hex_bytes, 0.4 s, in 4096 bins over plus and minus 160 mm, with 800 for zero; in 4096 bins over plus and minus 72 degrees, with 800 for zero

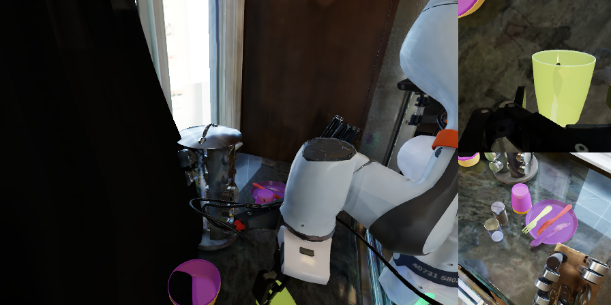R 115 458 310, -9 99 6, 86 4 51, 84. Camera 532, 1 40 92, 100 -1 0

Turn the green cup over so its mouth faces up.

8018078A3802718801005
